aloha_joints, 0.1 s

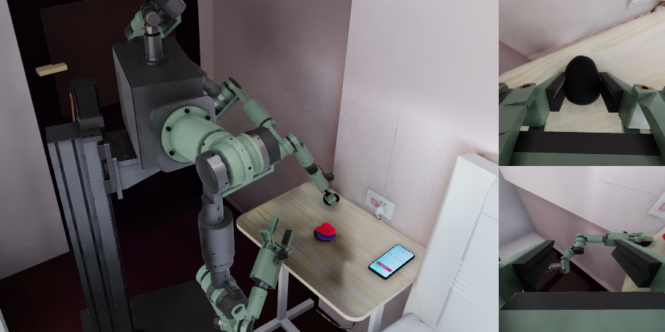R joints 98 -106 -89 -13 149 101 -110, 371 -85 184, 59 64 49, 61 3 -79, 74. L joints 42 87 -11 -60 -20 58 -83, 675 149 28, 49 -3 -87, -7 -100 0, 41. Torso joints 688. Base. Camera -181 -1264 1290, 29 77 -56, 94 -35 0
[0.736, 1.522, -0.190, -1.043, -0.354, 1.007, -1.445, 0.55, 1.712, -1.858, -1.555, -0.226, 2.593, 1.757, -1.928, 0.98, 0.688, 0.000, 0.000, 0.000]

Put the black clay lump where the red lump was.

[0.738, 1.536, -0.182, -1.004, -0.350, 0.979, -1.447, 0.49, 1.712, -1.858, -1.555, -0.226, 2.593, 1.757, -1.928, 1.00, 0.688, 0.000, 0.000, 0.001]
